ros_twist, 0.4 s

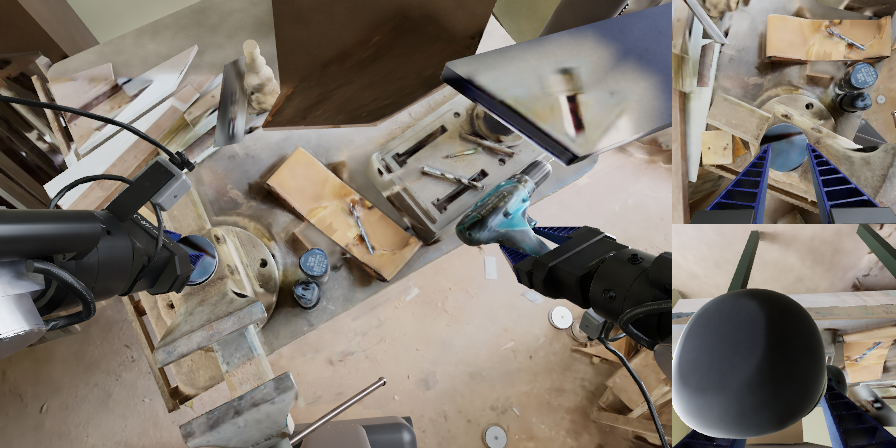R 366 -333 114, 49 22 -84, -40 92 0, 57. L 378 143 189, 30 -28 -91, -67 -74 1, 41. Camera 237 -43 729, 28 -2 -96, -8 -100 0

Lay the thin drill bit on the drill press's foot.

right_twist: {linear: {x: 0.000, y: 0.000, z: 0.000}, angular: {x: 0.00, y: 0.00, z: 0.00}}
right_gripper: {position: 0.016}
left_twist: {linear: {x: 0.073, y: -0.217, z: -0.111}, angular: {x: -0.20, y: 0.21, z: 0.48}}
left_gripper: {position: 0.040}
